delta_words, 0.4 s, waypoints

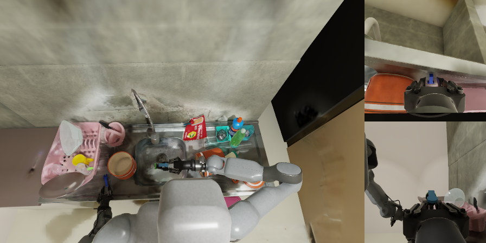R -115 972 243, -100 -5 -7, -7 3 100, 20. L -483 1242 180, -27 54 80, -93 5 -35, 34. Camera 1378, 1 88 47, 100 -1 0

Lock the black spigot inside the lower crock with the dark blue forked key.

R right 0 close 12 L left 1 down 5 away 5 tipaway 0 close 34
